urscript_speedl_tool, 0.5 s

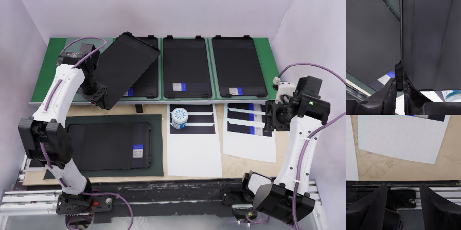R 368 740 381, -1 90 43, 100 0 4, 41. L -247 783 490, -10 99 14, 54 -6 84, 10. Camera 963, 3 87 50, 100 -3 0

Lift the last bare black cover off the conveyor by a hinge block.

speedl(in_tool([-0.004, -0.017, -0.005, -0.02, -0.02, 0.07]), a=5) # right
rq_move(141) # right
speedl(in_tool([-0.162, -0.033, -0.026, -0.13, -0.11, 1.06]), a=5) # left
rq_move(255) # left
